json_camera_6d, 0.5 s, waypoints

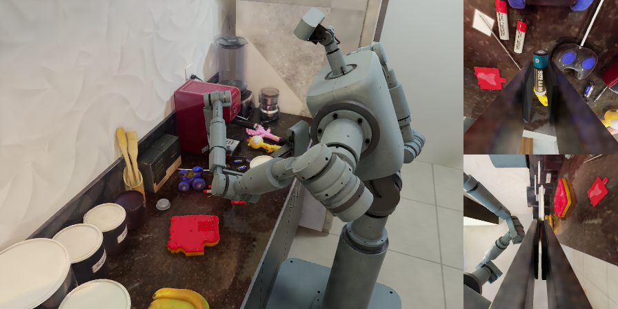R 167 8 1384, -73 45 -52, 5 79 61, 2. L -47 45 1451, 12 77 63, -15 -62 77, 13. Camera 948, 0 -83 -56
{"right": {"position": [0.167, 0.008, 1.384], "rotation": [-0.684, -0.417, 0.598, 0.052, 0.790, 0.611], "gripper": 0.002}, "left": {"position": [-0.047, 0.045, 1.451], "rotation": [-0.981, 0.189, -0.036, -0.147, -0.616, 0.774], "gripper": 0.013}}

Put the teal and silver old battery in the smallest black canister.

{"right": {"position": [0.167, 0.008, 1.384], "rotation": [-0.684, -0.417, 0.599, 0.052, 0.791, 0.610], "gripper": 0.000}, "left": {"position": [-0.057, 0.033, 1.445], "rotation": [-0.986, 0.167, -0.021, -0.125, -0.644, 0.754], "gripper": 0.000}}
